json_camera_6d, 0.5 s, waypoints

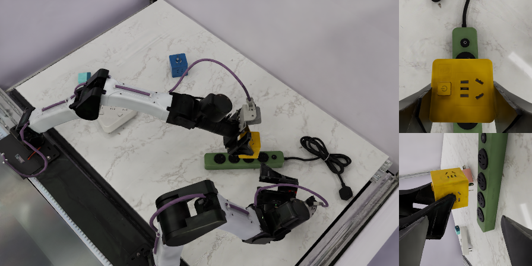R 183 130 1200, 18 -59 79, -2 80 60, 86. L 150 28 1266, 88 27 39, 1 82 -58, 60. Camera 1175, 0 -56 -83
{"right": {"position": [0.183, 0.130, 1.200], "rotation": [0.983, 0.128, -0.132, -0.023, 0.800, 0.599], "gripper": 0.086}, "left": {"position": [0.150, 0.028, 1.266], "rotation": [0.479, -0.509, -0.716, 0.005, 0.817, -0.577], "gripper": 0.060}}

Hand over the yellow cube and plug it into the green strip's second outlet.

{"right": {"position": [0.181, 0.131, 1.201], "rotation": [0.984, 0.144, -0.105, -0.052, 0.796, 0.603], "gripper": 0.086}, "left": {"position": [0.155, 0.020, 1.263], "rotation": [0.445, -0.506, -0.738, 0.039, 0.835, -0.549], "gripper": 0.019}}
